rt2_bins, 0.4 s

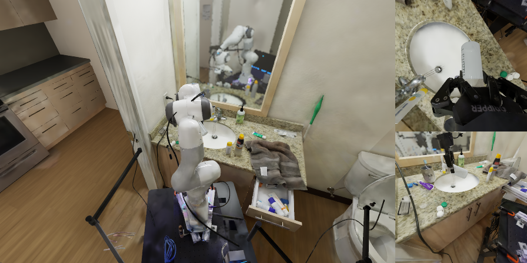R 567 -83 125, -18 -11 -98, -45 89 -1, 57. Camera -487 50 1028, 73 -8 -67, -11 -99 0

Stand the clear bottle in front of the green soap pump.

0 142 47 145 157 67 108 204
